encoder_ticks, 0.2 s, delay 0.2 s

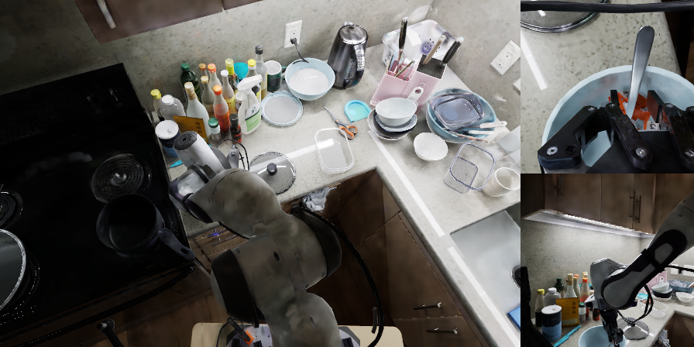R joints 14 29 13 -107 -21 129 -50, 560 233 209, -2 -22 -98, -100 -2 2, 36. Camera 127 100 1211, 46 0 -89, 0 -100 0
2203,2381,2197,827,1812,3515,1474,36

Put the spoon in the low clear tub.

2205,2377,2191,817,1808,3533,1480,36
